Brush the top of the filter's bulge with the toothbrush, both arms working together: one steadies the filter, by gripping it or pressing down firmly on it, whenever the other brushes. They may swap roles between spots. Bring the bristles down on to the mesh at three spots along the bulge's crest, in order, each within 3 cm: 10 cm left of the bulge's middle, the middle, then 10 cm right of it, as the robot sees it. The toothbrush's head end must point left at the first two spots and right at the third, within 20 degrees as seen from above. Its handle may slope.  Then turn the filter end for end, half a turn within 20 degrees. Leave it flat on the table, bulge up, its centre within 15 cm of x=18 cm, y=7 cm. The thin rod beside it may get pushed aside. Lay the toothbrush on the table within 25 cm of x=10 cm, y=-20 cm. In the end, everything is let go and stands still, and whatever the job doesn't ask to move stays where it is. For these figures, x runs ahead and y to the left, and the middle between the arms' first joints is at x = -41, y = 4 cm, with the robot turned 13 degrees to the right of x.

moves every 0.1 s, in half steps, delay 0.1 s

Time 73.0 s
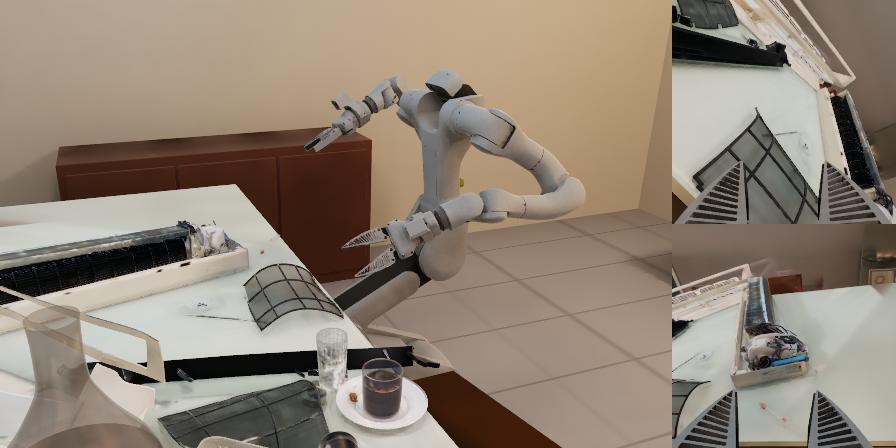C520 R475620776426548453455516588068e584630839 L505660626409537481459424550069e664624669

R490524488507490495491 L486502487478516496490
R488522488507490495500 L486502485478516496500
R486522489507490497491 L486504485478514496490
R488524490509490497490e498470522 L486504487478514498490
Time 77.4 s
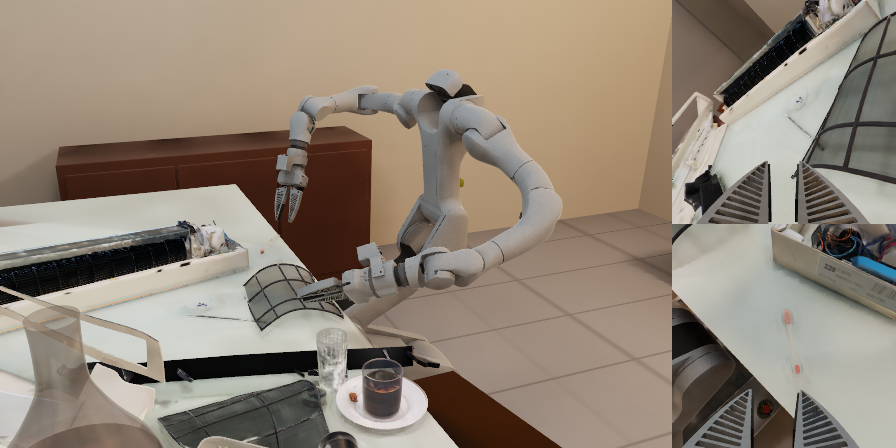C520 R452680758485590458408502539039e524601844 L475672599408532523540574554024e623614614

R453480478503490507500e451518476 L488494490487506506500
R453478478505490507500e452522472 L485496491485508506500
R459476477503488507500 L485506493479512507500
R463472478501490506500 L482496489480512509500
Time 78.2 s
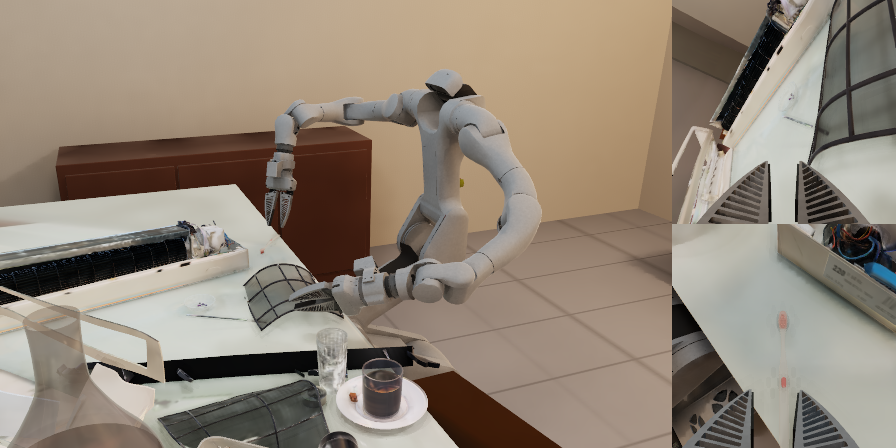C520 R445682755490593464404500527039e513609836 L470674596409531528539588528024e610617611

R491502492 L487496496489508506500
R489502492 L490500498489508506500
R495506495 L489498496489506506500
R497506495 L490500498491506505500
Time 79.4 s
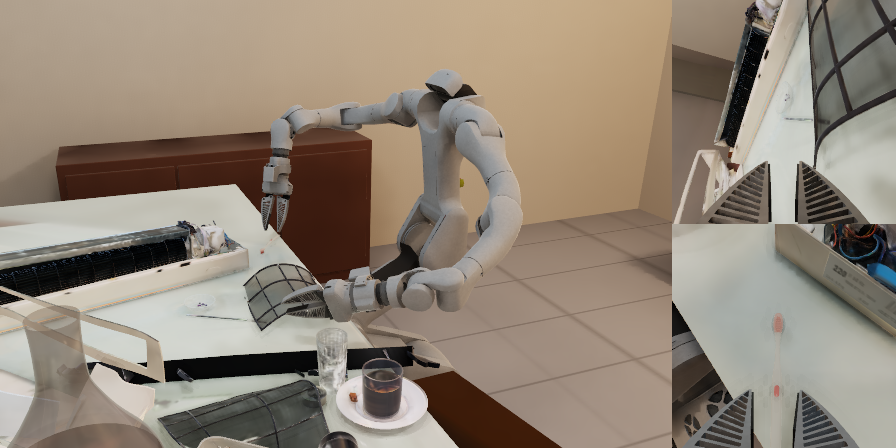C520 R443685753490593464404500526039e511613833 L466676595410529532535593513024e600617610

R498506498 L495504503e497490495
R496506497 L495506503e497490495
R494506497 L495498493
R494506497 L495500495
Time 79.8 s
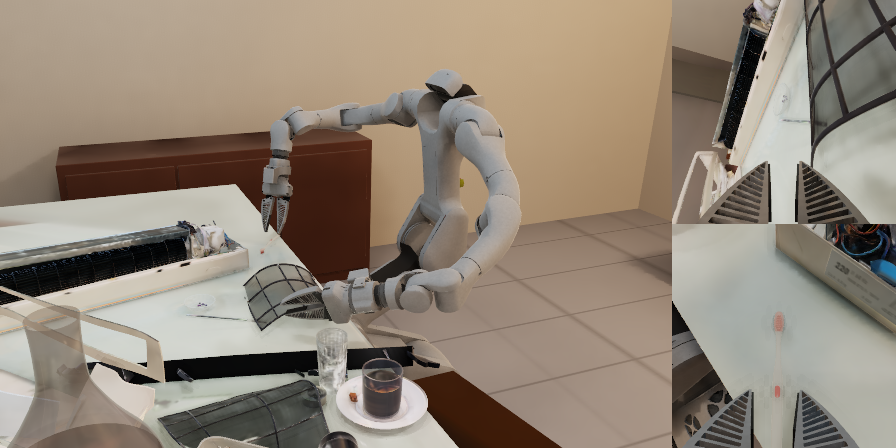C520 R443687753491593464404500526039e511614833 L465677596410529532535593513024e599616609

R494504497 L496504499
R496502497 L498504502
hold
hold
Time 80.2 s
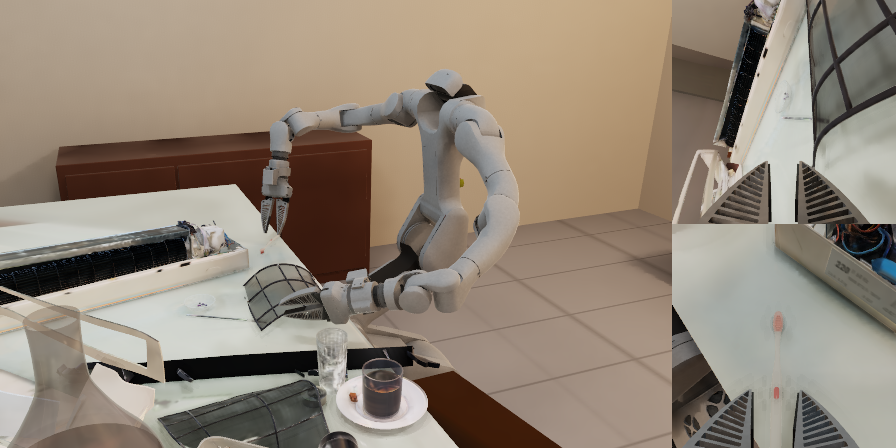C520 R443687753490593464404500526039e511614833 L465677596410529532535593513024e598616609

hold
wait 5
R500504500 L500510502
R500506500 L498520502
R502510500 L497524504
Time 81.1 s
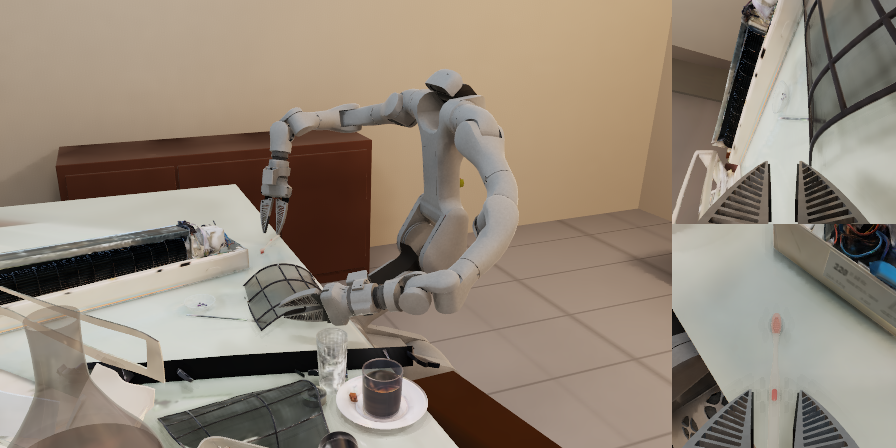C520 R442687752490593464403500526039e511614833 L465680596410530532535593513024e597617609

R504512503 L495522503
R504514503 L495524503
R502512500 L494522501
R502512500 L491518503
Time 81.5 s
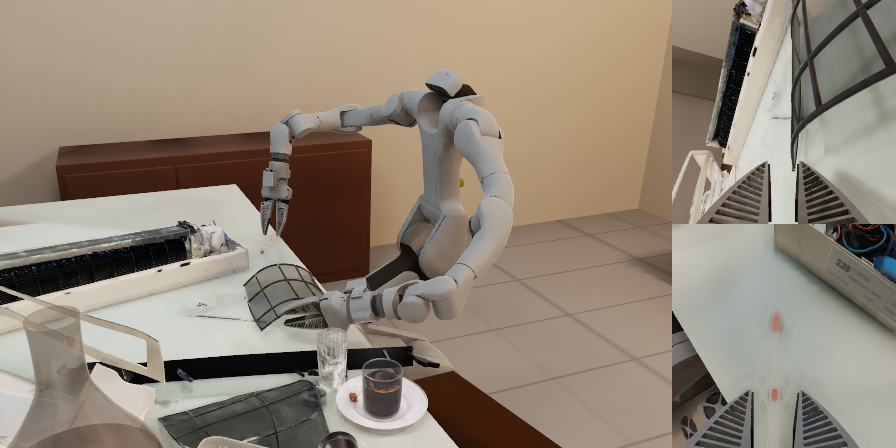C520 R442689752490593464403500526039e511615833 L465686597410530532535593513024e594618610

R502512500 L491516507
R504512503 L487512514
R504512503 L485510518
R502512502 L484506520e510500500
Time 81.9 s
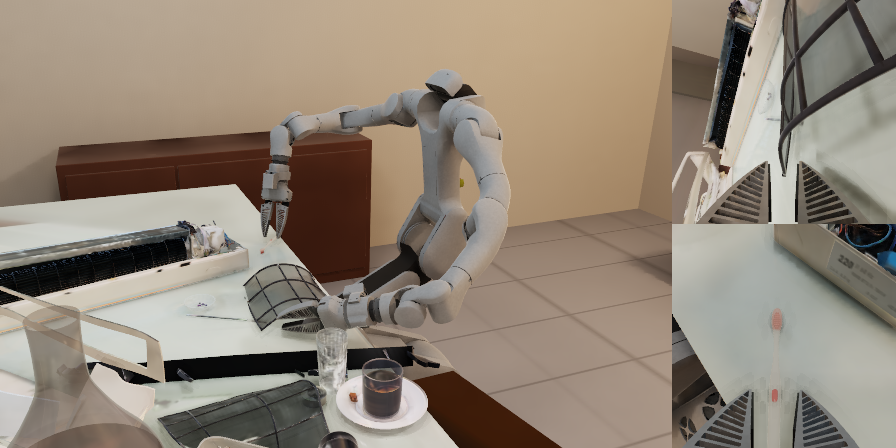C520 R442691752490593464403500526039e512616832 L462689600410530533535593513024e592620611

R502510500 L485502518e512498500
R502512500 L487500514
R502514500e505516495 L487502518
R502512502e505516495 L487502516
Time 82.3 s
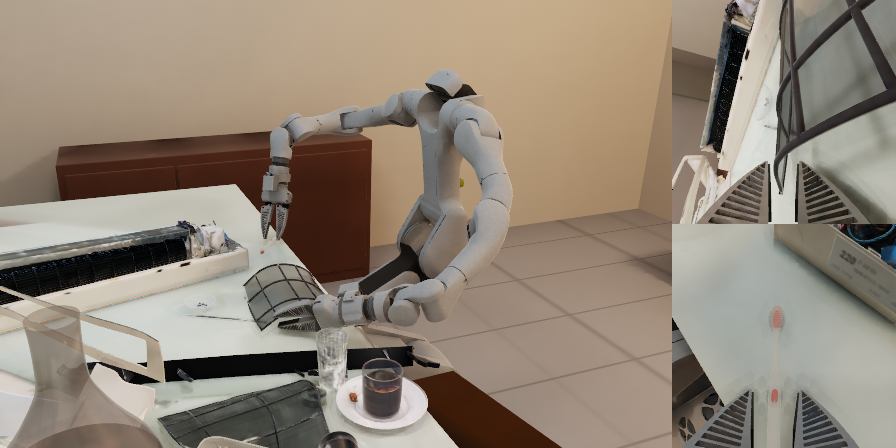C520 R441693752489593464403499526039e512617832 L459690604410530532535593512024e593621611

R510512500 L490500512
R508508501501500496481 L493498505
R504502503500502498481 L496498499
R502498500500502500494 L499496496
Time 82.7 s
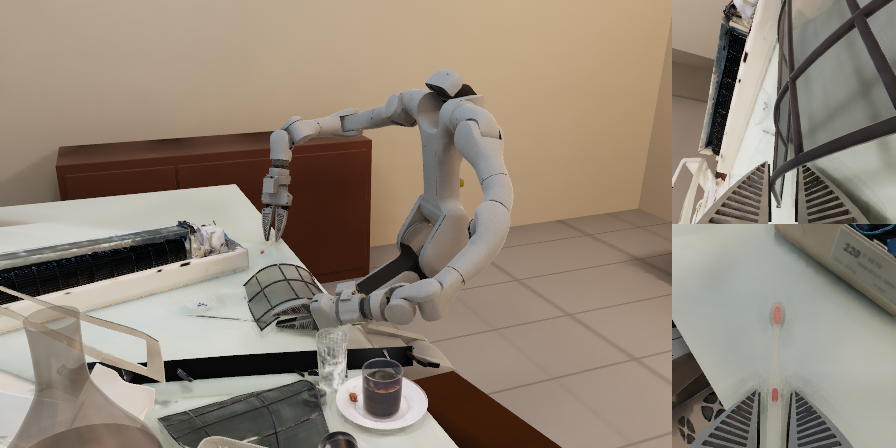C520 R442694752490593464403499526018e513618831 L458690606410530533535593513024e593622612

L499496496
R506502501 L499496496
L499496496
R502500500500500498481 L499496496500498500476
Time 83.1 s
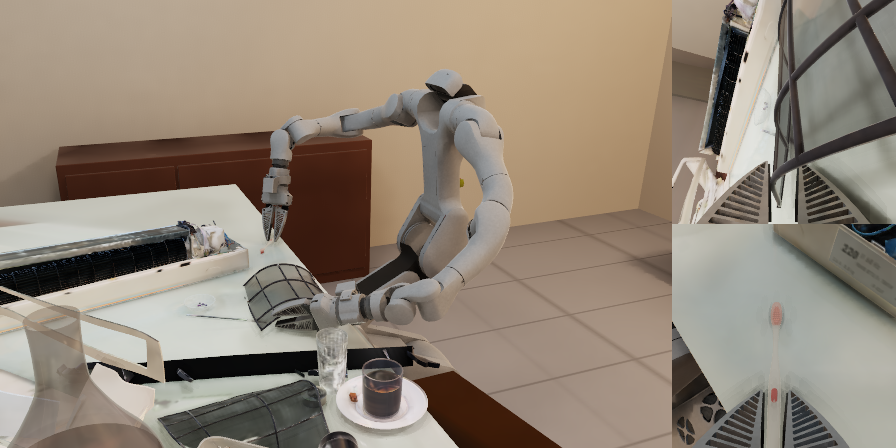C520 R443694752490593464404500526015e513619831 L458690606410530532535593513014e593622612

R500500500500500500481 L498498498500498500476
R498500500500500500491 L500502500500500500495
R500500500500500500491 L500500500500500500495
R500500500500500500491 L500500502500500500495
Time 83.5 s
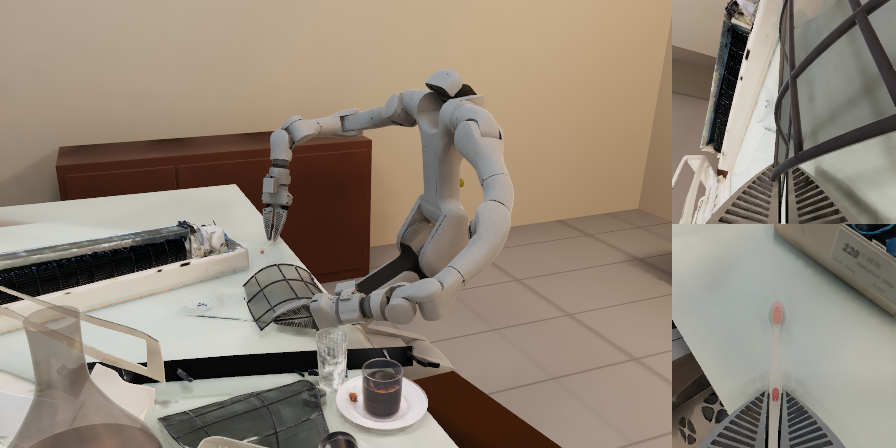C520 R443694752490593464404500526010e513618831 L458689605410530532535593513005e594622612

R500492500
R500484500
R500476498500496500491
R501470496502492502491
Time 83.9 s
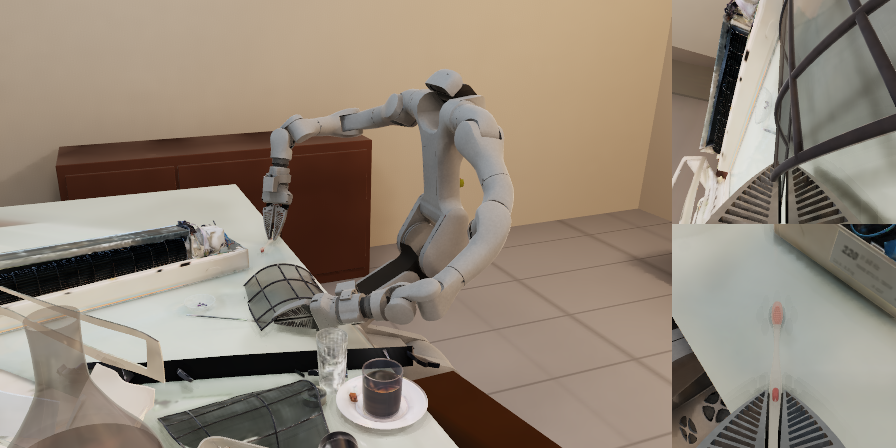C520 R443691752491593465403500525010e512617832 L458690605410530532535593513005e594622612

R501472492501490504491
R502474488501492504491
R501484492502494502491
R503486492502494502491
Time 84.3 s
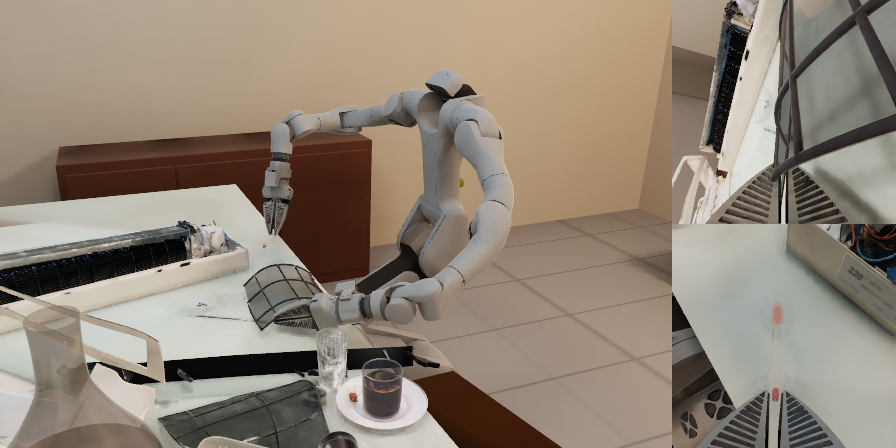C520 R444687750491593465402498520010e511615832 L458690605410530532535593513005e594622612

R506486491501494504491
R506486491502494502491
R503488492502496502491
R502486490502496502491
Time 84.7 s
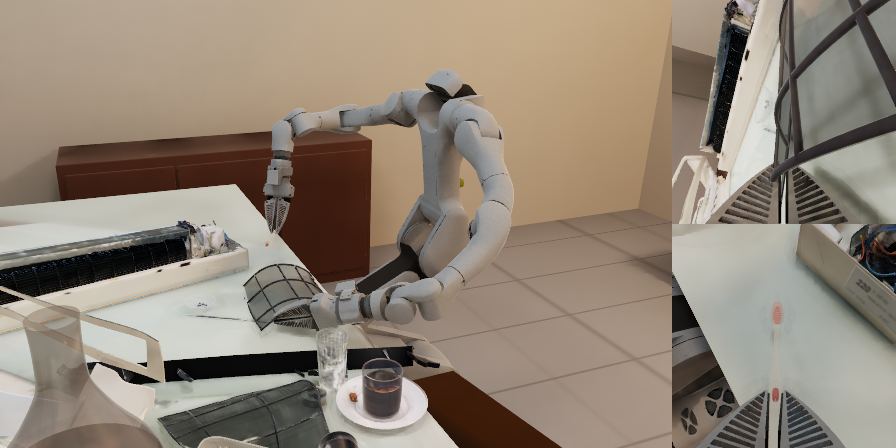C520 R445685748491593466401497516010e510614831 L458690605410530532535593513005e594622612

R504488490502496502491
R504488490500496502491
R505492493500496502491
R503492494502496502491
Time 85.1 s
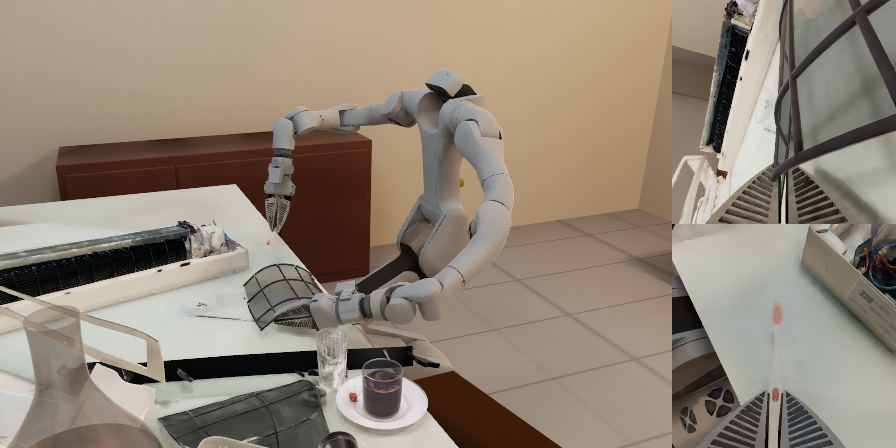C520 R446683747491594466401495514010e509614831 L458690605410530532535593513005e594622612

R501490494
R501490494500496502491
R503494494
R503494496502496500491
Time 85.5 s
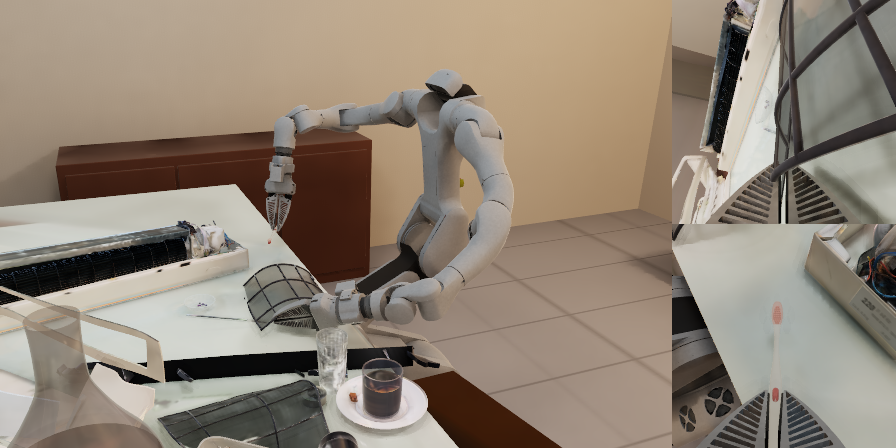C520 R447682746491594466401494512010e508613831 L458690605410530532535593513005e594622612

R503496496
R499492494
R501494496500498502491
R503494496
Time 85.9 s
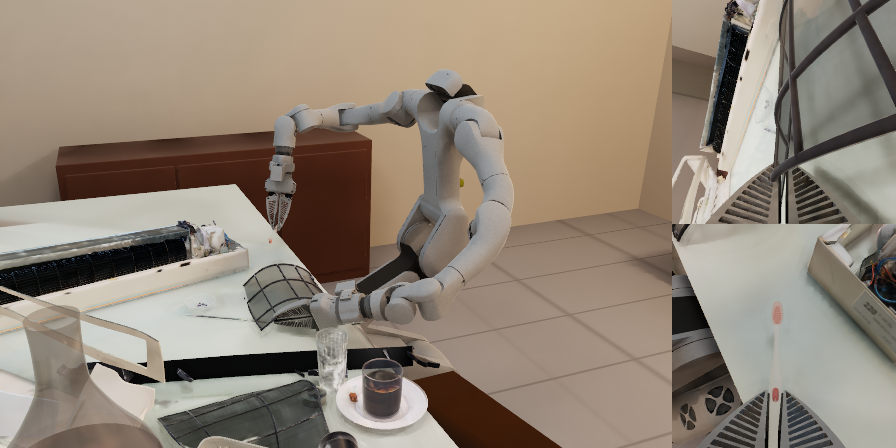C520 R447681745491594466401494511010e508613830 L458690605410530532535593513005e594622612

R503494496
R501494496500498502491
R500494498
R500494498502496500491
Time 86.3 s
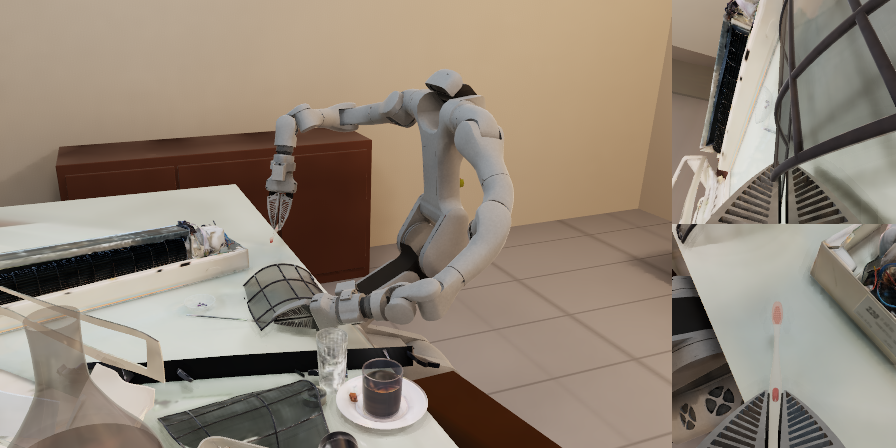C520 R448680745490594466401493510010e507613830 L458690605410530532535593513005e594622612

R503494496e494488501
R497488493
R492490497
hold
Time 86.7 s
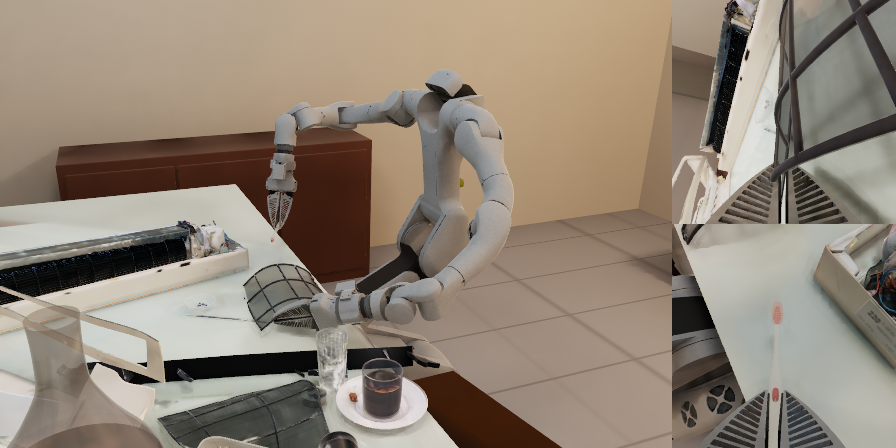C520 R448679744491594467401493508010e507611830 L458690605410530532535593513005e594622612

hold
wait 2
R499500492498498500491e500502500
R503504468494498497491e494508489
R507506432487496492491e481518470
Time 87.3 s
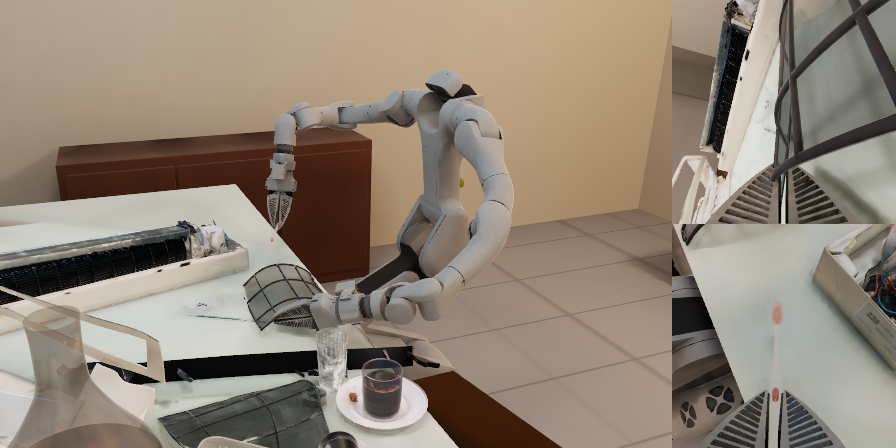C520 R449680742492594466400495508010e505613828 L458690605410530532535593513005e594622612

R510504396482492489491e470526452
R515500365480488488491e459528432
R523492338478484486491e448524412
R535482315478480484491e443514395
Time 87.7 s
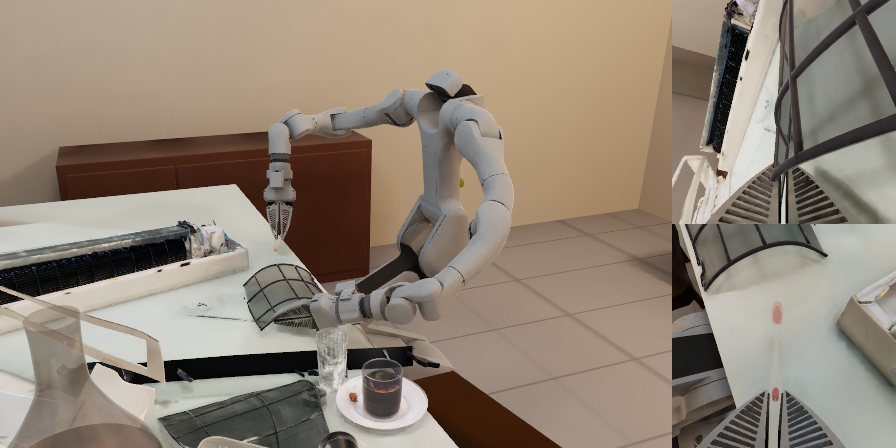C520 R455683713508588453400508499010e497617813 L458690605410530532535593513005e594622612

R546474303482476487491e440500378
R554468298485474491491e442484366
R563464306490470496491e447466357
R565466320498468502491e456448353
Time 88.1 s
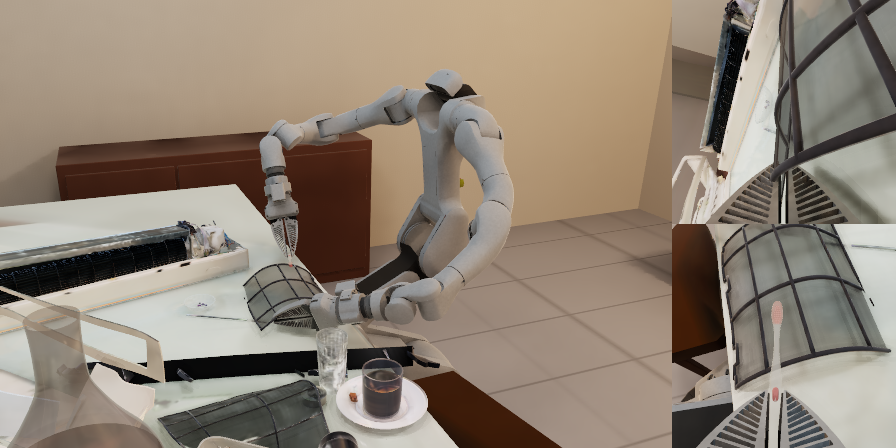C520 R468682677524584452403516480010e487613788 L458690605410530532535593513005e594622612

R562468338503470509491e467430350
R548470358507472517491e482418357
R528474381510474524491e497410364
R509474400511478530491e509408376
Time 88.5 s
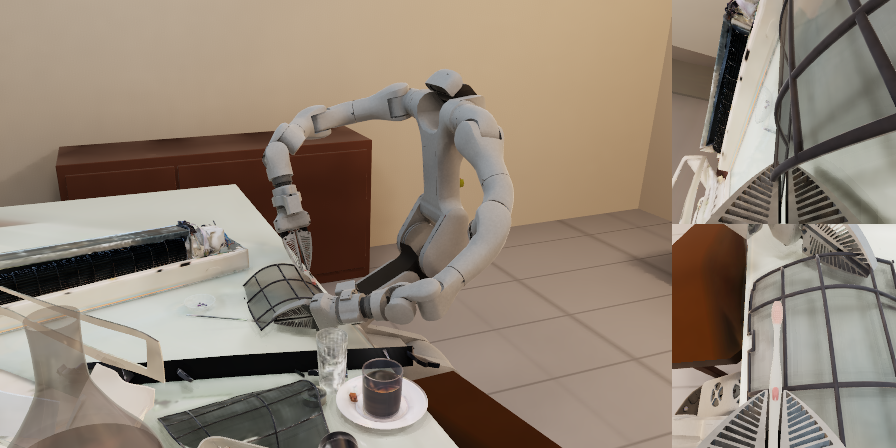C520 R477681655524589462407510465010e484601764 L458690605410530532535593513005e594622612

R486470416512482535491e521410390
R467464432512484539491e529414403
R453458439508486538491e534422421
R450454447506490536491e533434437
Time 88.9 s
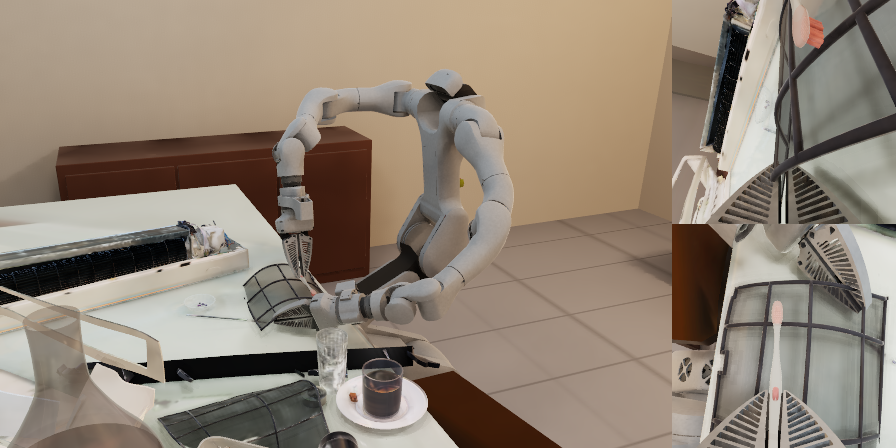C520 R471677643504596473411491455010e488586745 L458690605410530532535593513005e594622612

R453452455503494531491e533448449
R467458466502494523491e524462466
R479472478500496514491e516476480
R496486487499498506491e505490493
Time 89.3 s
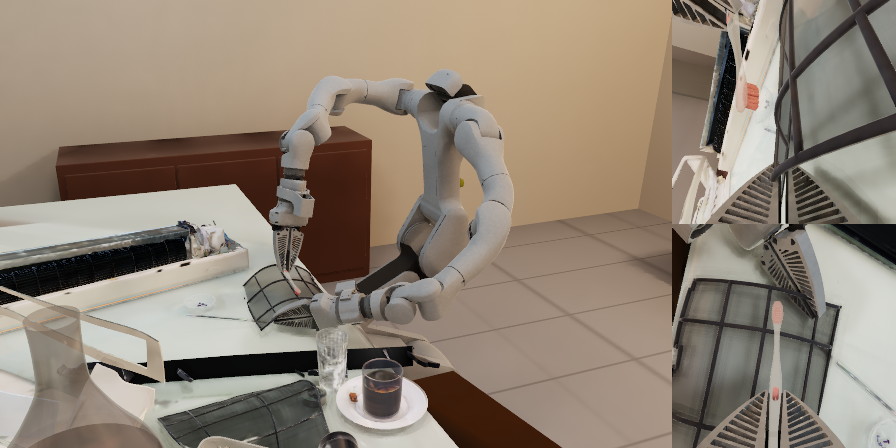C520 R462670637488596475415477453010e493577737 L458690605410530532535593513005e594622612

R501496496
hold
hold
hold
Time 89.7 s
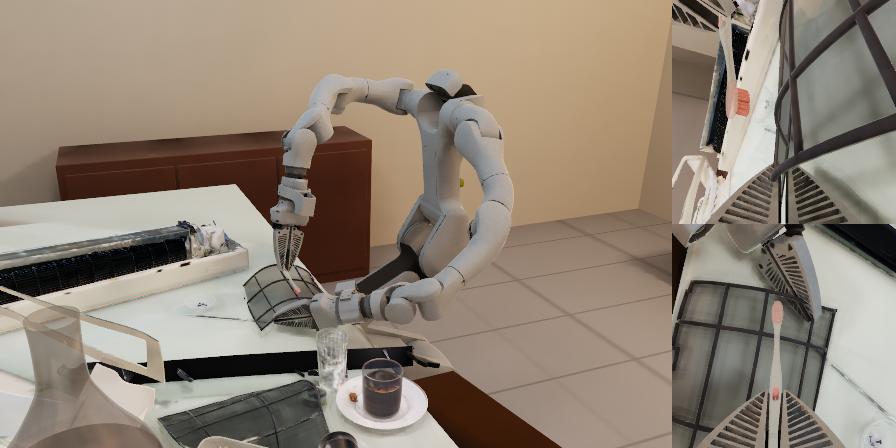C520 R463669636487596474415476452010e493577736 L458690605410530532535593513005e594622612

hold
R498506500
R498516502
R500522502498498498491
R501524504
R499524506
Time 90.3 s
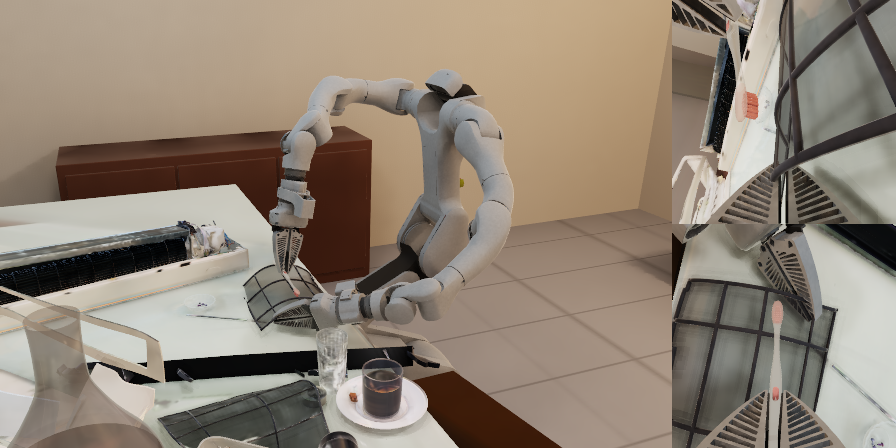C520 R462673637488596474415476452010e492578737 L458690605410530532535593513005e594622612

R499524504
R499522506
R499518508
R498516512
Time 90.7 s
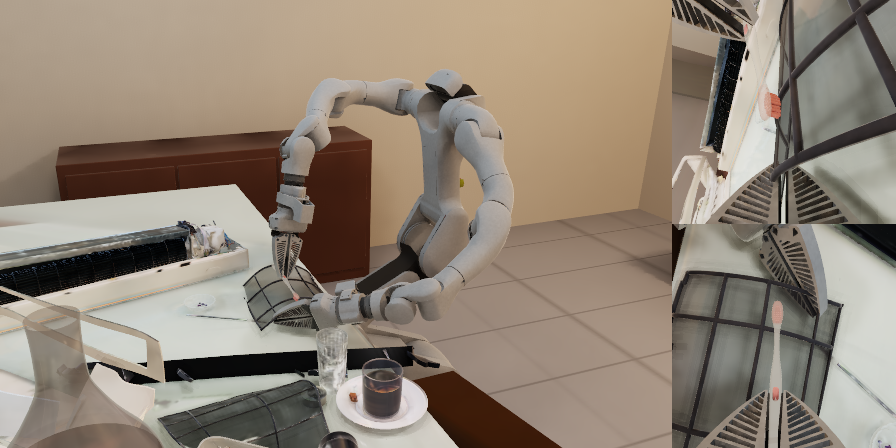C520 R461676638488596474416476452010e491580738 L458690605410530532535593513005e594622612

R498516512
R498512514
R497508516
R497496516504502501491
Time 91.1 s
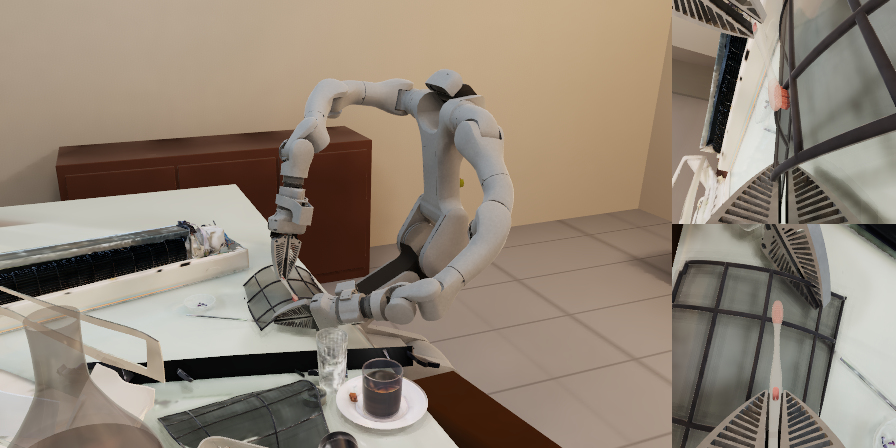C520 R461677640488596473416476452010e490580740 L458690605410530532535593513005e594622612

R497484516508502503491e503494494
R500480514508502503491e506492491
R499484516508502503491
R499486520506500503491
